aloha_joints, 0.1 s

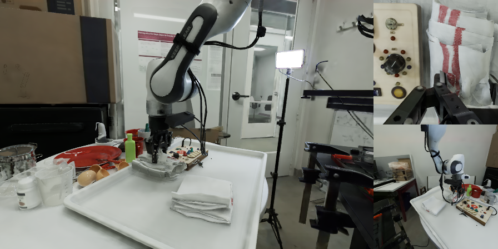R joints -2 57 -2 -92 -2 150 3, 672 -39 55, 1 -2 -100, 7 100 -2, 48. Camera 329 489 303, 40 -90 -18, -91 -41 2
[-0.035, 0.998, -0.029, -1.597, -0.036, 2.625, 0.056, 0.55]

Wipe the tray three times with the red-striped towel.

[0.029, 0.987, -0.014, -1.639, -0.019, 2.643, 0.122, 0.10]
